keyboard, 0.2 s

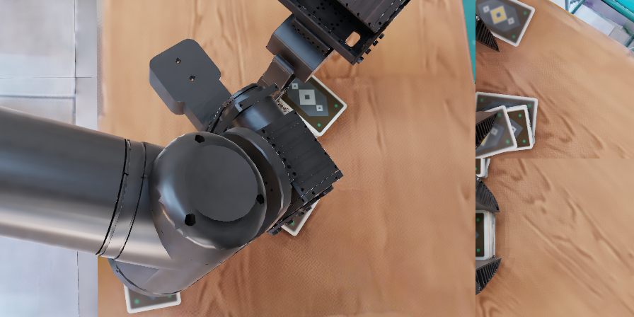R 184 665 293, 0 100 0, 66 0 75, 53. L 110 664 135, 0 100 0, 81 0 59, 69. Camera 696, 19 94 28, 98 -19 0

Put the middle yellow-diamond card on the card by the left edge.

R> x6 L> d27 f1 w3 q6
